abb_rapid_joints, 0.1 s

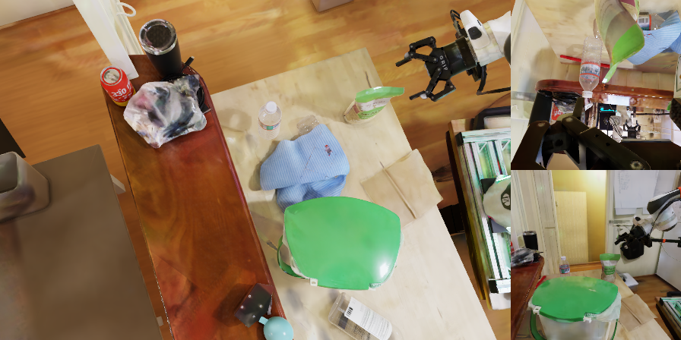R joints -12 -37 -38 -154 47 146 -102, 385 -283 259, 81 15 -57, -25 96 -10, 84. Camera 800 178 1283, -3 -25 -97, -100 8 1
MoveAbsJ [-11.5,-37.4,-38.2,-153.9,47.2,145.8,-102.0], vmax, fine, tool0;
g_MoveTo 84.4;

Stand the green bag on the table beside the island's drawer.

MoveAbsJ [-12.4,-37.1,-38.3,-151.6,47.1,144.1,-98.4], vmax, fine, tool0;
g_MoveTo 84.2;
